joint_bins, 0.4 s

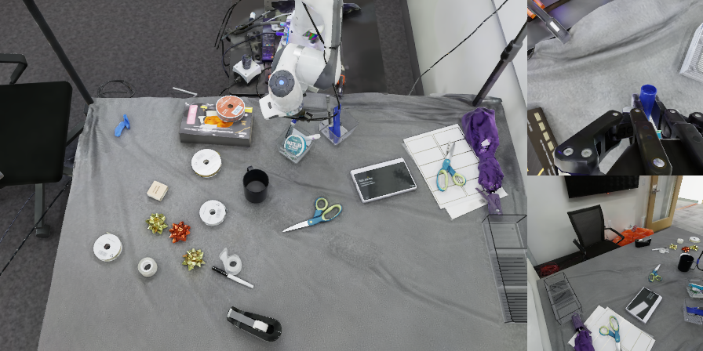R joints -2 9 -10 -146 11 134 8, 350 -54 105, -32 19 -93, 51 86 0, 16. Camera 1208 -183 1381, -45 1 -90, 0 100 1

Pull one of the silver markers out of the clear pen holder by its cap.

129 122 127 124 127 126 130 1
